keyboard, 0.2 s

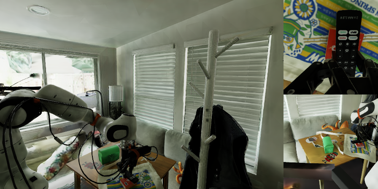R -77 550 763, -2 100 -2, -73 -3 -69, 38. Camera 609, 0 13 99, 100 0 0

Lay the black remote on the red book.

> f7 s1 x38
